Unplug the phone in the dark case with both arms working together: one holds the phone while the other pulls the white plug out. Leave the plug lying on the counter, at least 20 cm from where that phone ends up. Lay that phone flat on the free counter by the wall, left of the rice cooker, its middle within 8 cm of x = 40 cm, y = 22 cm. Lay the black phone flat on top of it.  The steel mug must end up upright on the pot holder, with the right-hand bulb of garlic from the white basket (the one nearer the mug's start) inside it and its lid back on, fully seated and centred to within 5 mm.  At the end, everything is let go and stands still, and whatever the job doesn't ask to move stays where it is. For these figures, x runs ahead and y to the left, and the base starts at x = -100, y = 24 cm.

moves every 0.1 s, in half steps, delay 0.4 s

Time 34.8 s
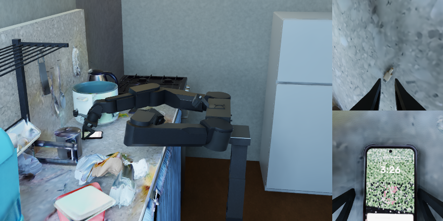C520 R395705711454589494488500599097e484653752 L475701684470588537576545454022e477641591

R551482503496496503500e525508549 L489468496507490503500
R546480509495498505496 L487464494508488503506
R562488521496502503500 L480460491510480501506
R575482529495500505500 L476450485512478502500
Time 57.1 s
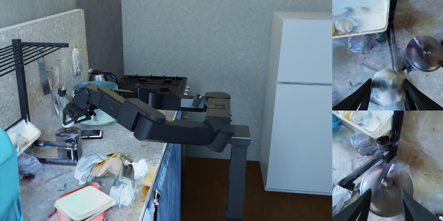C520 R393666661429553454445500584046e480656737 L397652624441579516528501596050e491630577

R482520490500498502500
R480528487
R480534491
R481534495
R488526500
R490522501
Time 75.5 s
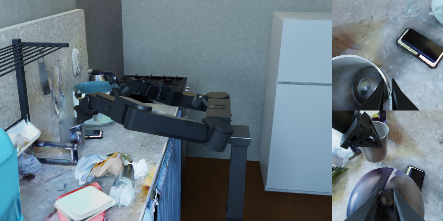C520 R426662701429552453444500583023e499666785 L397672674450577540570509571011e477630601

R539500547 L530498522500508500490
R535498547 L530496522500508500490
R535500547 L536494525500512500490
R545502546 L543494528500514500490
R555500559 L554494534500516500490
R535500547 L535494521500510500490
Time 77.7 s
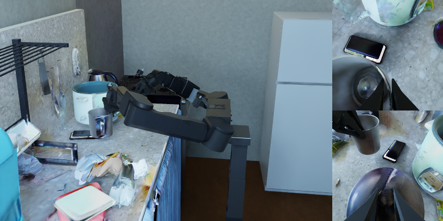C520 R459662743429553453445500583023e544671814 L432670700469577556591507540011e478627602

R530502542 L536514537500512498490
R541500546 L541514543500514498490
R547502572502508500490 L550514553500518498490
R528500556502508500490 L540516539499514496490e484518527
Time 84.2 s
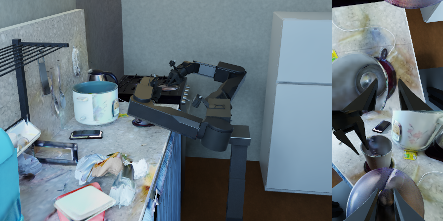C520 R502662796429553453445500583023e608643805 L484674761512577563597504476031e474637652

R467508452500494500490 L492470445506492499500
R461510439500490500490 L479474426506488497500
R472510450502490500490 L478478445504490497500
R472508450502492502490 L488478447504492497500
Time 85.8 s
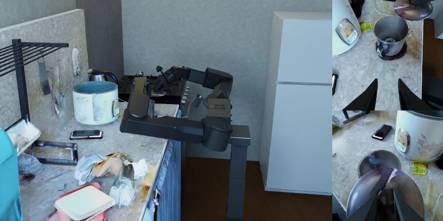C520 R484666777429553455447501585023e592656814 L469660721496570572600500506031e472638609

R489496469503494504490 L501494496
R490496471503494504490 L499494496
R489492469501494506490 L499496496
R495490477501494506490
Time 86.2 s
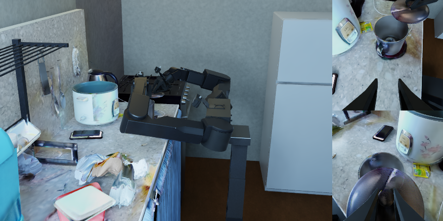C520 R481667774429553454447501585023e589658815 L470660720496570572600500505031e472638609

R497488480501494506490
R498490484501496504490
R498490484501496504490
R497488482501496506490
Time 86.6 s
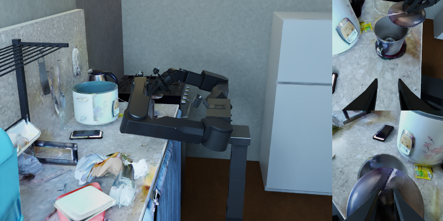C520 R480668772429554454447501584023e586660816 L469659720497569572600499506031e472638608

R497488482501494506490
R500494488
R499496494
R500496498
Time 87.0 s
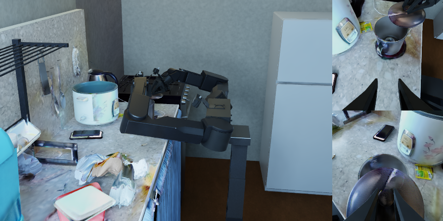C520 R480668772429554454446501584023e586660816 L470659720497569572600499506031e472638608

hold
hold
hold
R482504488
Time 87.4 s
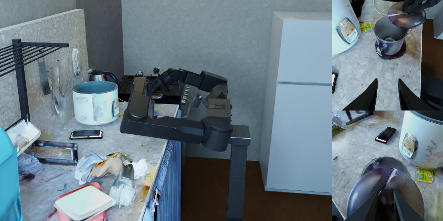C520 R479667770429553453445500583023e585661816 L470659720497569572600499506031e472638608

R466510477
R458512462
R465510467
R472508476
R479514483
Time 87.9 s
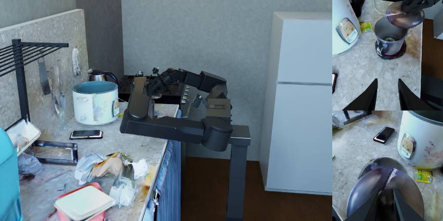C520 R477667769428553454446499584023e582663817 L470659720497569572600499506031e472638608

R484518488
R491518491
R495520495
R498524498
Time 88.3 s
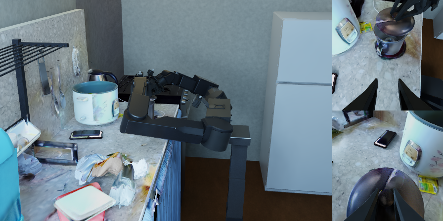C520 R470668764428551453445499583023e572669818 L470659720497569572600499506031e472638608

R500526498
R500532500501502494490
R500534502501502494490
R502532502501500492490
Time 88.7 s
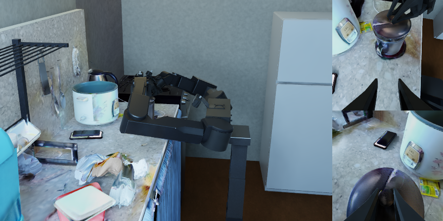C520 R468669762428550453445498583023e569670818 L470659720497569572600499505031e472638608

R503526506501500494490
R503520506
R501520508501502494490
R501518508501502494490
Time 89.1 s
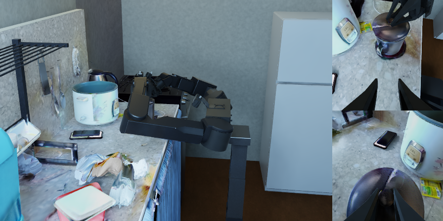C520 R468671762428551453445498583023e569670818 L470659720497569572600499505031e472638608

R501516506499502494490
R501516508499502494490
R503514506
R501512508
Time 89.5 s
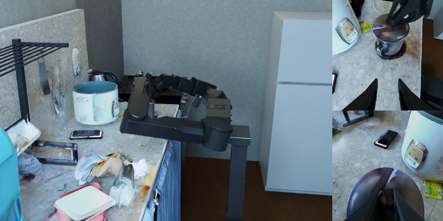C520 R468672761428551452444498583023e569671818 L470659720497569572600499505031e472638608

R501510506
R501504504
R501502504
R501502504
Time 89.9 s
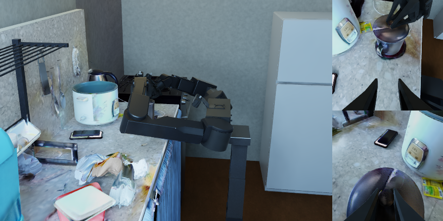C520 R468673761429551453444499583023e569671818 L470659720497569572600499505031e472638608

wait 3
R500500502500502500514
R500498500500502500512
R500494498500500500510
R501490494
R510468499
R519450505
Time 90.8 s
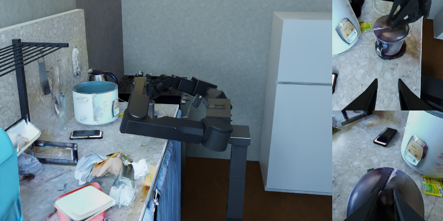C520 R468674763428552454446500584032e570670818 L470659720497569572600499505031e472638608

R540430524501498508507
R559412544501502510507
R545424546504506512508
R524444525502504514505
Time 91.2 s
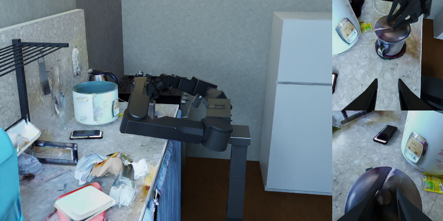C520 R470674763431555453445502583032e571669818 L470659720497569572600499505031e472638608

R513464506499500508500
R513468504501500508500
R513466506501500510500
R513464506499500508500
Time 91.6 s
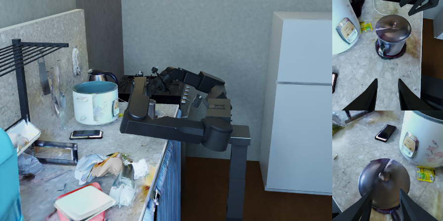C520 R479666770431556454445501584041e582663817 L470659720497569572600499506031e472638608

R511464508499500508500
R509466507501500510500
R505470505501502510500
R502472500499500508500
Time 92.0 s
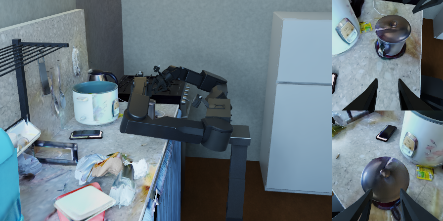C520 R481664771431556453445502583043e585661816 L470659720497569572600499505031e472638608

R501474496499498508500
R501472496499500508500
R500474498501500508500
R501474496501498510500
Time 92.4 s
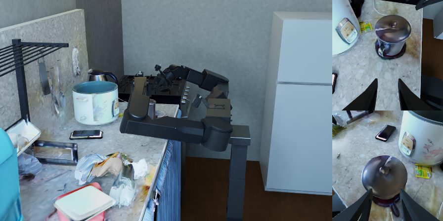C520 R483663772431555454445501584043e587660816 L470659720497569572600499505031e472638608

R501480496501498508500
R500486498
R500490498
R499494496
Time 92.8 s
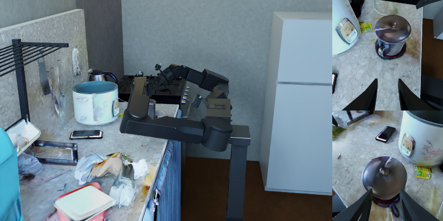C520 R483662772430555453445501583043e587660816 L470659720497569572600499505031e472638608

hold
hold
hold
hold
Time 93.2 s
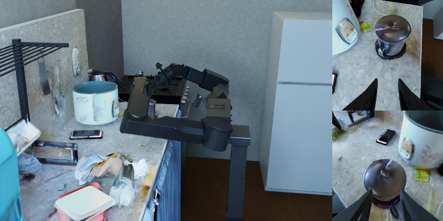C520 R483660772429553453445499583043e587660816 L470659720497569572600499505031e472638608

hold
hold
hold
hold
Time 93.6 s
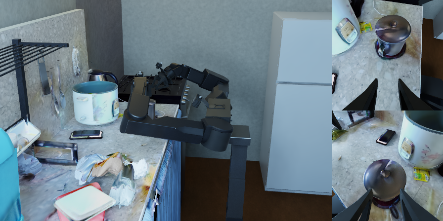C520 R483660772429553453445499583043e587660816 L470659720497569572600499505031e472638608

hold
hold
hold
hold
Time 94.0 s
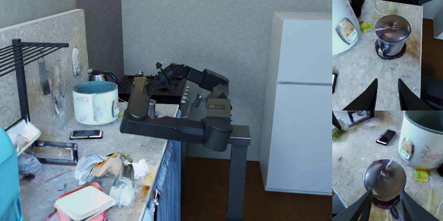C520 R483660772429553453445499583043e587660816 L470659720497569572600499505031e472638608

done
